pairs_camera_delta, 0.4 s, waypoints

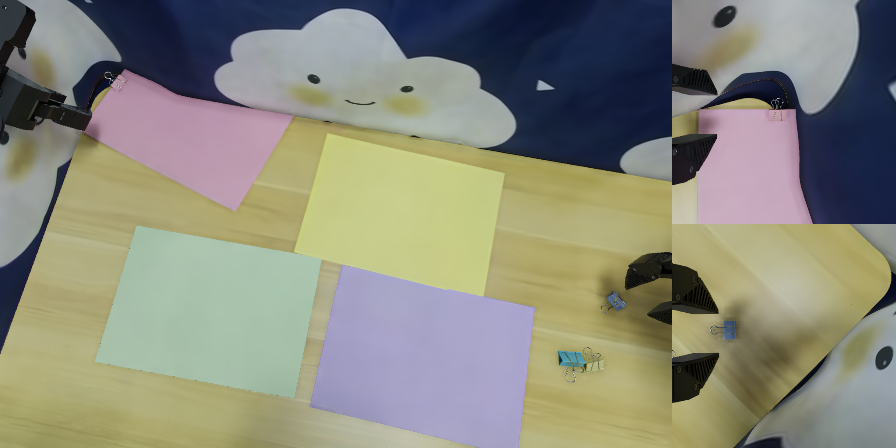R 422 96 711, 0 29 96, 55 80 -24, 39. L -404 -174 798, 4 -9 100, 87 50 1, 38. Camera 793, 0 -29 -96

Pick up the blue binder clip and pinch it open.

R: position x=+8 y=+1 z=+47 rotation rx=-0.1 ry=-0.3 rz=-1.0 grip=+1 | L: position x=+48 y=+26 z=-10 rotation rx=-2.2 ry=+4.6 rz=-5.4 grip=+1
